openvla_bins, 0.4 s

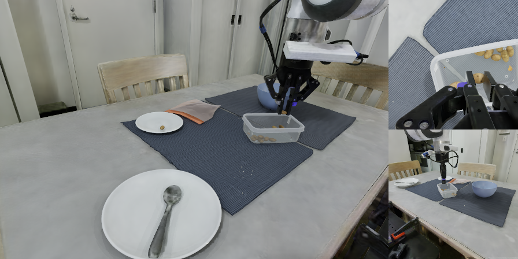R 237 -53 614, -6 88 47, -100 -8 3, 18. Camera 324, 5 -88 -47

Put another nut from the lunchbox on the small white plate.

125 127 130 128 128 128 1
